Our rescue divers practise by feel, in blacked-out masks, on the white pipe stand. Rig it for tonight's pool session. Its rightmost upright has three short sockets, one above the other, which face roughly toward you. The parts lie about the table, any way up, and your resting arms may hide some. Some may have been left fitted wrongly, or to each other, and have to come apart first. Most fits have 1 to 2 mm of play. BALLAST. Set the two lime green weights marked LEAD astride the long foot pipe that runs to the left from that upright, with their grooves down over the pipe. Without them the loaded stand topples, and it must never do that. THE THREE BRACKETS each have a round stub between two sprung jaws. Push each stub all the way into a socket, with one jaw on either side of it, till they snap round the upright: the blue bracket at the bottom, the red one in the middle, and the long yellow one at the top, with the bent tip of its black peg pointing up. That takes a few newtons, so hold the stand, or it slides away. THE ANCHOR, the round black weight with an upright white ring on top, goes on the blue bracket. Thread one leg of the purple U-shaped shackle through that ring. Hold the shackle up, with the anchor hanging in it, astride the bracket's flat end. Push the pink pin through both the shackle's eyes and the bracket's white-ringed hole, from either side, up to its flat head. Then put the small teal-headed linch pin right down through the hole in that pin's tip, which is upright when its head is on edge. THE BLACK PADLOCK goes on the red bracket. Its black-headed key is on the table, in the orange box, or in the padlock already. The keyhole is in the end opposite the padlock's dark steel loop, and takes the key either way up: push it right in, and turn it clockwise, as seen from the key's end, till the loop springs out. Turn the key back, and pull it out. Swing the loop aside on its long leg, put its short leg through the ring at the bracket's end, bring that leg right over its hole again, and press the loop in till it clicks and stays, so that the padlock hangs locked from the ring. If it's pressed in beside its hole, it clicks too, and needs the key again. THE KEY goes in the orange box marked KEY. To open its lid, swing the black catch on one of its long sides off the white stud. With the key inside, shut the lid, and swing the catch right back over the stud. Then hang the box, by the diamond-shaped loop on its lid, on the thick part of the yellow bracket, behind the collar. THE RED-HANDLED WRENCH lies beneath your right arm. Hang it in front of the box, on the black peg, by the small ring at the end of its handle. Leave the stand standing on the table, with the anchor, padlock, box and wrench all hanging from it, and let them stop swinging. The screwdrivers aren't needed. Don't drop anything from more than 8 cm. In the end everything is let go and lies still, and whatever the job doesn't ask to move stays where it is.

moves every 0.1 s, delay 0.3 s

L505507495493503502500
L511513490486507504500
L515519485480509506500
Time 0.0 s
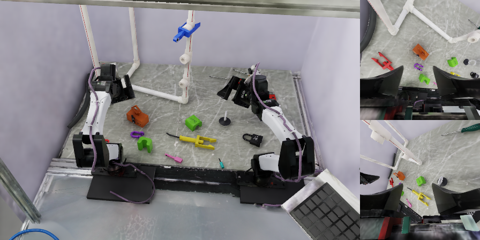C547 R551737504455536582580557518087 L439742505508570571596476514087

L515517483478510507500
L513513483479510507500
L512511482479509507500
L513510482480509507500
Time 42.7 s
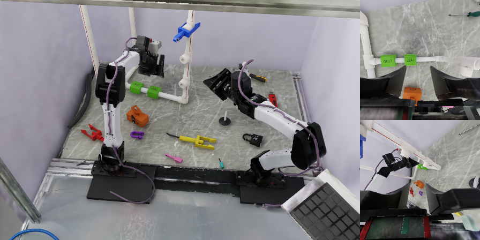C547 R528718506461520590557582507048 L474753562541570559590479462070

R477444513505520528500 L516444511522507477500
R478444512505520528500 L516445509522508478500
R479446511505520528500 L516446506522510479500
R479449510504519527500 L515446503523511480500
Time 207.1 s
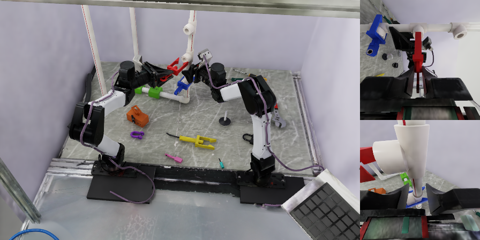C547 R509738551435495576576503565050 L494716518581502558504400498020

hold
hold
hold
R500499500501500500460
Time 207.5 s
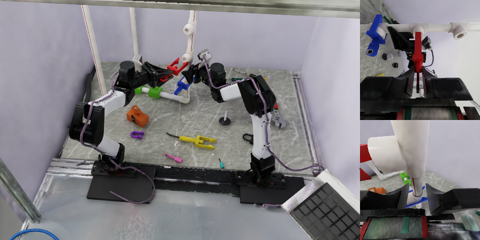C547 R509739551435496576576503565050 L494716518581502558504400498020

R500499500501500500460
R500499500501500500461
R500499500501499500477
R500499500501499500477
R500499500501499500476
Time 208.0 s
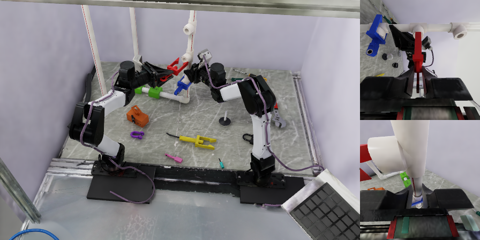C547 R509739551435496576576503565025 L494716518581502558504400498020

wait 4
L505500505
L509500511501499500490
L512500516
L512498518
L511495519503498499490
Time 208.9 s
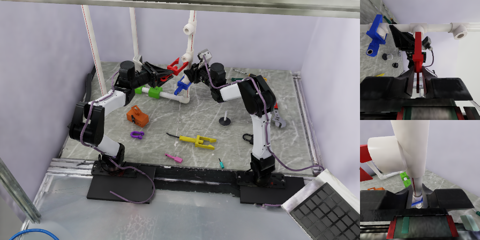C547 R509739551435496576576503565025 L495716519582503558504400499020

L512492517504499499490
L512489519505499498490
L511486519506498498490
L509483513508499497490
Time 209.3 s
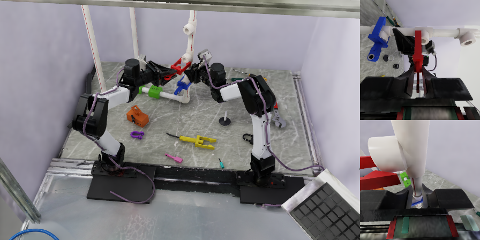C547 R509739552435495576576503565025 L498720524582507558506400503020

L507484510507499497490
L506484508507499497490
L505484507507499497490
L505484507507499497490
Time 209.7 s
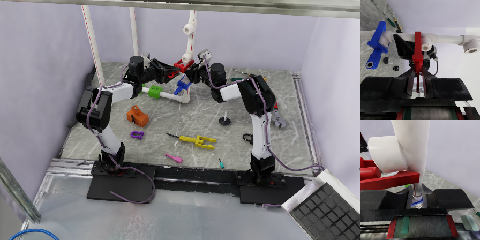C547 R509739552435495576576503565025 L501720529581507558506400504020

L505483507507499497490
L506483509507499497490
L506484511506499497490
L504485509506498497490
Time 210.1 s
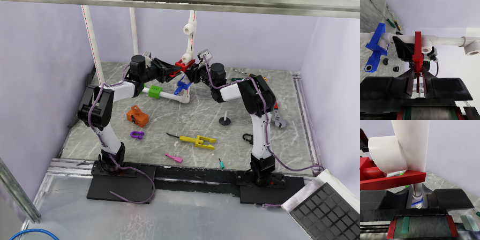C547 R509739552435495576576503565025 L503720531581507558506400503020

L502486507506498497490
R499499498 L501486506506498497490
R499499498 L501486506506498497490
L501486506506498497490
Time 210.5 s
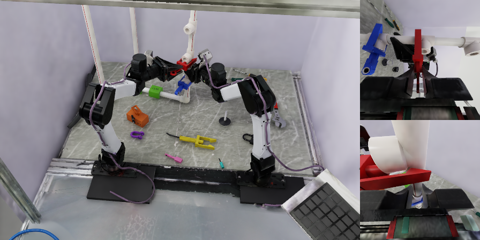C547 R510739552435495576576503565025 L504720532582507557506400503020

L501486506506497498490
L501486506506498497490
L501486506506498497490
L501486506506497497490
L501486505506498498490
L501486505506497498490
L501486505506497498490
L501486506506497498490
R500500499 L497487501505497498490
R500500500 L494488497505497498490
L491489492504498498490
L488491487504498498490
L485492483503498499490
L485496477
L484497475
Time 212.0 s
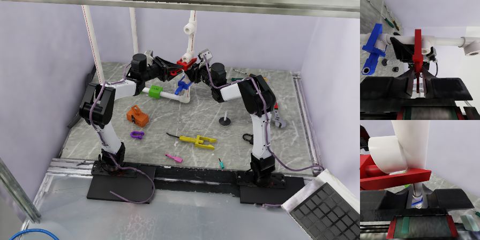C547 R510739552435495576576503565025 L504719532582506557506400502020

L484498472501502500490
R502500501 L484499471500503500490
R502500501 L484502474499503500490
R502500501 L484505473499504500490
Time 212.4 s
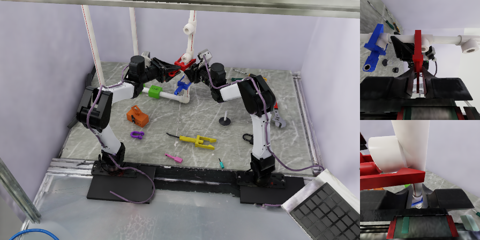C547 R509739552435495576576503565025 L501718528580505560506400501020

R502500501 L484507473499504500490
R502500501 L485506473499503500490
L485505475
L486504478500502500490
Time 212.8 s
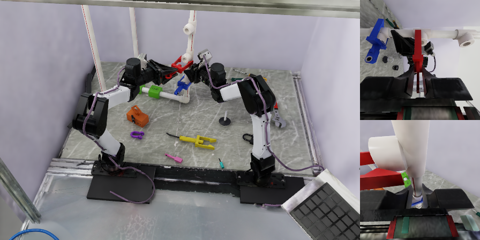C547 R509739552435495576576503565025 L497717523581505559505400501020

L487507481499501501490
L490513487496501501490
L495516491495501502490
L498518495495501502490
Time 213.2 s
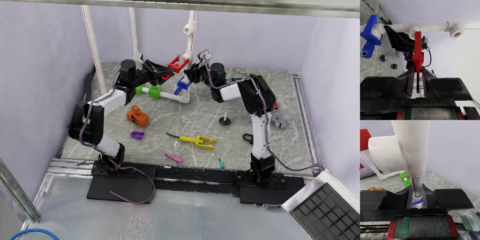C547 R509739552435495576576503565025 L494712518581499559503400494020

L500519499494501502490
L501520502494501502490
L502519503494501502490
L503517504495501502490
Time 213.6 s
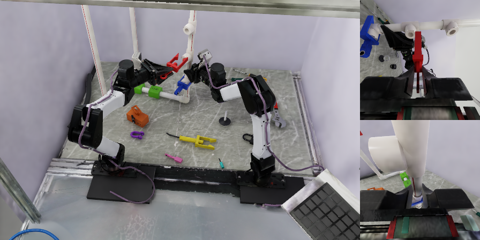C547 R509739552435495576576503565025 L494710517581497559502400492020

L503511503497500501490
L503507503
L502505502
L500503500
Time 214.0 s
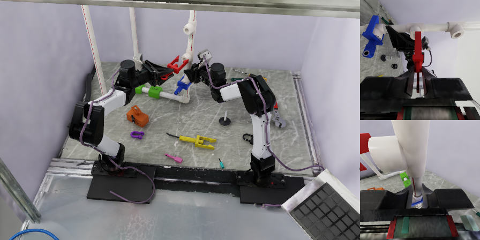C547 R509739552435495576576503565025 L495714519581501559504400497020

L499503500
L499502499
L499503499
L499503499
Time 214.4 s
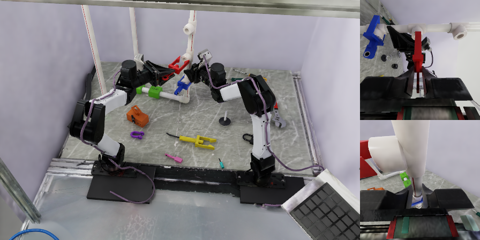C547 R509739552435495576576503565025 L495715520581501558504400497020

L499503499
L499503499
L499503498
L500503498
L500503498
L500503499
L499503499
L499503499
L499503499
L500503499
L500502499
L500503499
L499503499
L500503499
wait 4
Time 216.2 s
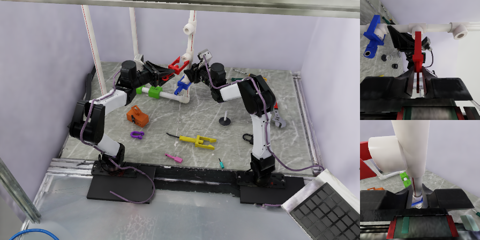C547 R509739552435495576576503565025 L495715519581501558504400497020

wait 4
L501499502500501500490
L503498504
L505498507
L506497509500502500490
L507497512
L507493513
L508488512503501498490
L508486512504501498490
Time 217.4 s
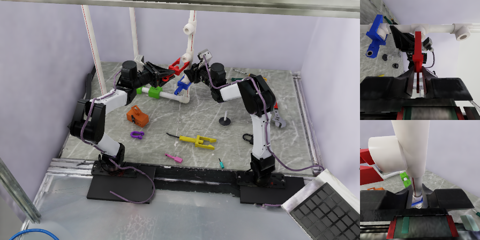C547 R509739552435495576576503565025 L496718521581504558505400500020

L509485511504501498490
L508484513505500498490
L508483513505500498490
L509482513506501497490
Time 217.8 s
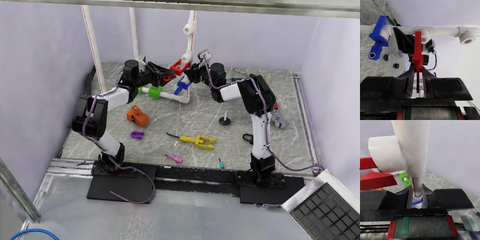C547 R509739552435495576576503565025 L497719523581506558506400502020

L509481513506501497490
L509480513506501497490
L507479510507501497490
L506479508507501497490
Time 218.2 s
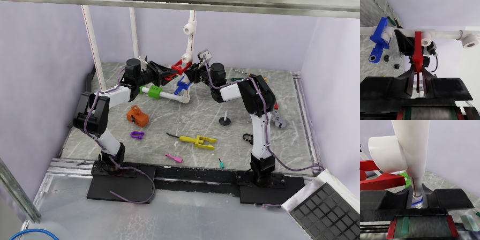C547 R509739552435495576576503565025 L498720525581507558506400504020

L505479506507501497490
L504480506507500497490
L504479505507500497490
L504479505507501497490
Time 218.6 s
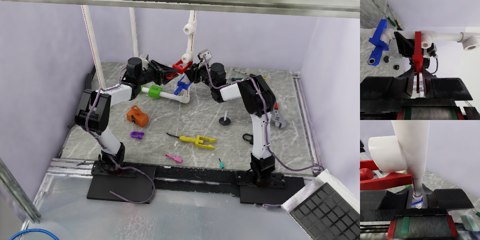C547 R509739552435495576576503565025 L499720527581507558506400504020

L503480505507501497490
L502480503507501497490
L501481501507500497490
L500481500507500497490
L500482500507500497490
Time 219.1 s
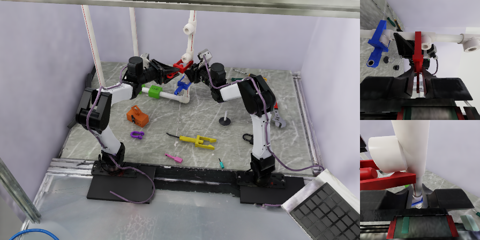C547 R509739552435495576576503565025 L500720528581508558506400504020

L500482499506500497490
L500482499506500497490
L500483500506500497490
L500483500506500498490
L500484499506500498490
L500485499506500498490
L500489499505500498490
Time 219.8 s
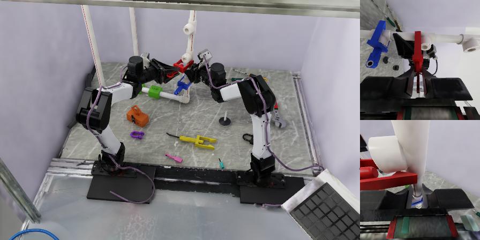C547 R509739552435495576576503565025 L500720528581507558506400504020

L499504497
L499532499489500505490
L501551504482500508490
L501555505480500508490
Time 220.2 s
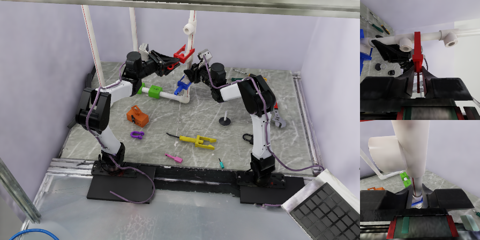C547 R509739552435495576576503565025 L500702527581487557497402482020

L502553505480500508490
L502546504482500507490
L501533503486500506490
L500521501490500504490
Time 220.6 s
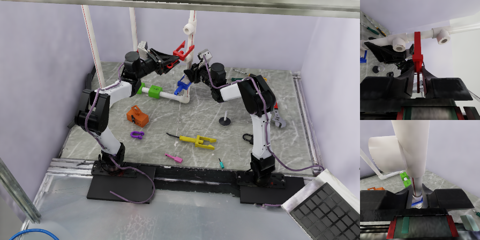C547 R509739552435495576576503565025 L500706527581490557499401485020

L500514500492500503490
L500514500493500503490
L496513496493500503490
L492510491494500502490
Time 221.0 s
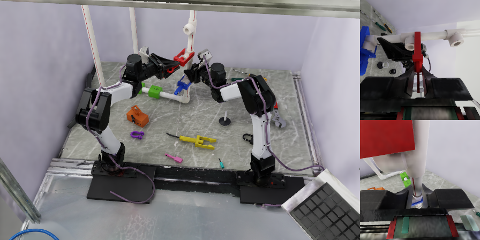C547 R509739552435495576576503565025 L501711528582496558501400491020

L490509486496500502490
L488507483497500501490
L488506482
L488504483499501501490
L488501483
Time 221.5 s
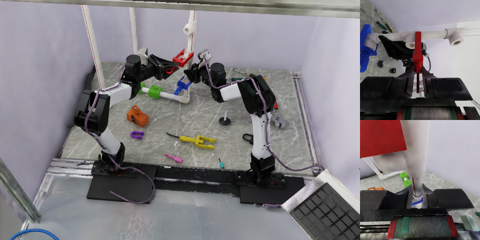C547 R509739552435495576576503565025 L499711525581496558501400492020

L488498483501501499490
L488495483503501499490
L488492483504501498490
L490494486503501499490
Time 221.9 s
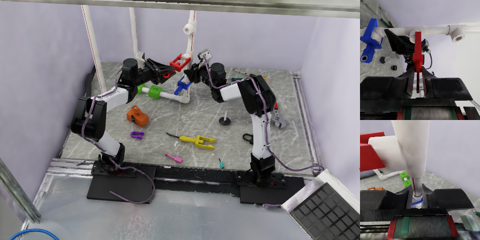C547 R509739552435495576576503566025 L496715521581501559503400497020

L492497489
L494498493502501499490
L497496498
L500492502504500499490
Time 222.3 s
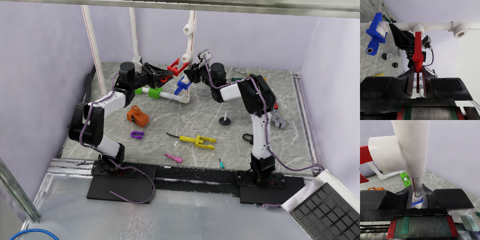C547 R509739552435495576576503566025 L494716517581502558504400499020

L502489503505500499490
L503489506505500498490
L505488508505500498490
L504486508506500498490
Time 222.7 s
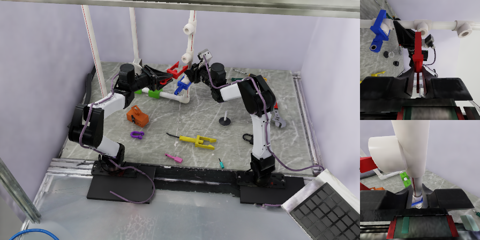C547 R509739552435495576576503566025 L493719516582504558504400501020

L503481507508499498490
L502476504509499497490
L502474503510499497490
L501474504510500497490
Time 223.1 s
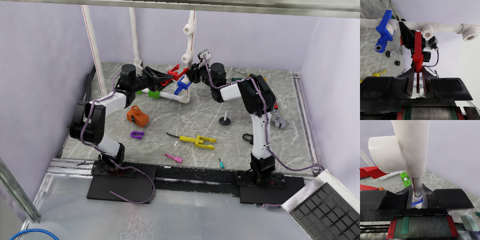C547 R509739552435495576576503566025 L494722518582508557506400505020

L501474504510499497490
L501475503509500497490
L500480502508500497490
L500489501505500498490
